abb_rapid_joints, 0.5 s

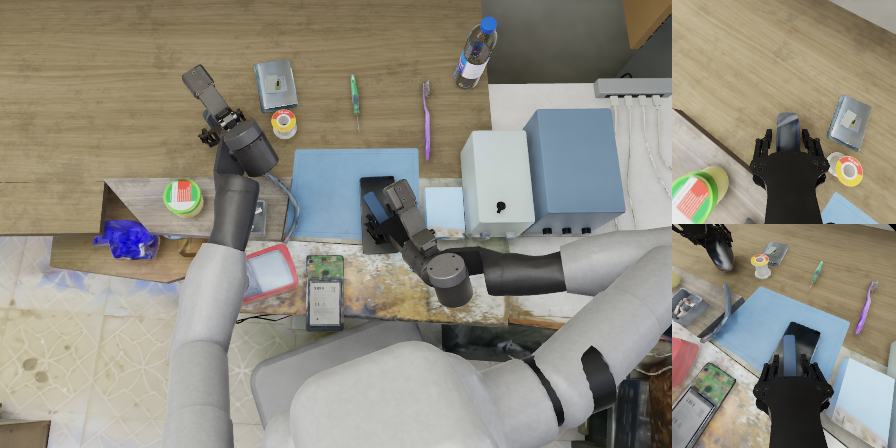R joints 45 66 -96 -128 80 0 -56, 365 -175 32, 73 12 -67, 16 -99 0, 40. L joints -49 -5 38 -51 -68 33 62, 650 63 57, 62 17 -77, 27 -96 0, 56. Camera 94 22 1142, 25 -9 -96, -35 -93 0
T_ROB_R: MoveAbsJ [44.6,65.5,-96.0,-127.9,79.5,-0.5,-55.9], vmax, fine, tool0;
T_ROB_R: g_MoveTo 40.1;
T_ROB_L: MoveAbsJ [-48.5,-4.7,38.0,-51.3,-67.7,33.1,62.4], vmax, fine, tool0;
T_ROB_L: g_MoveTo 56.3;

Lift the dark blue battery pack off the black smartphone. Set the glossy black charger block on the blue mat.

T_ROB_R: MoveAbsJ [44.4,65.3,-96.0,-127.8,79.2,-0.7,-56.0], vmax, fine, tool0;
T_ROB_R: g_MoveTo 0.0;
T_ROB_L: MoveAbsJ [-48.9,-4.7,38.4,-50.8,-67.9,33.0,62.3], vmax, fine, tool0;
T_ROB_L: g_MoveTo 0.0;
